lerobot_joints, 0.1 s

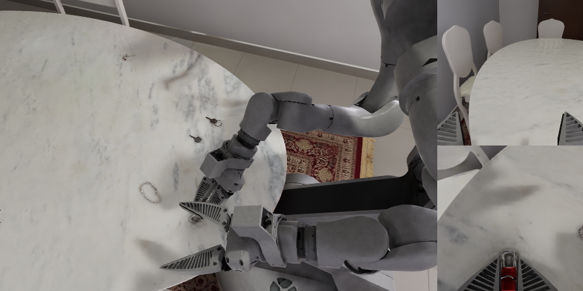R joints -70 9 -41 -128 -73 -66 64, 345 140 23, 38 51 -77, 80 -60 0, 19. L joints 125 -14 -7 -164 2 17 -14, 345 276 200, 94 4 -34, 4 -100 0, 119. Camera 211 477 790, 14 -59 -79, -97 -23 0
{"right_j1.pos": -69.7, "right_j2.pos": 9.0, "right_j3.pos": -41.3, "right_j4.pos": -127.6, "right_j5.pos": -72.6, "right_j6.pos": -65.8, "right_j7.pos": 64.3, "right_grip.pos": 15, "left_j1.pos": 125.5, "left_j2.pos": -14.3, "left_j3.pos": -6.8, "left_j4.pos": -164.2, "left_j5.pos": 2.1, "left_j6.pos": 17.3, "left_j7.pos": -14.3, "left_grip.pos": 99}

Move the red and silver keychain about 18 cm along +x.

{"right_j1.pos": -69.4, "right_j2.pos": 9.4, "right_j3.pos": -41.0, "right_j4.pos": -126.9, "right_j5.pos": -71.8, "right_j6.pos": -65.1, "right_j7.pos": 63.7, "right_grip.pos": 0, "left_j1.pos": 125.5, "left_j2.pos": -14.3, "left_j3.pos": -6.8, "left_j4.pos": -164.2, "left_j5.pos": 2.1, "left_j6.pos": 17.3, "left_j7.pos": -14.3, "left_grip.pos": 99}
